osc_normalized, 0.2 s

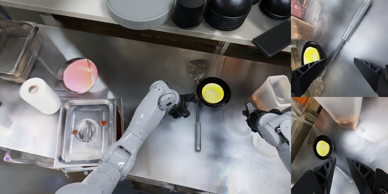R 464 -295 211, 45 8 -89, -67 -63 -39, 29. L 510 -79 71, 19 -55 -81, -60 59 -54, 90. Camera 87 45 1081, 40 9 -91, 22 -97 0

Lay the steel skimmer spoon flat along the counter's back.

[0.000, 0.000, 0.000, 0.000, 0.000, 0.000, 0.34, -0.031, -0.126, -0.062, 0.268, -0.148, -0.315, -1.00]
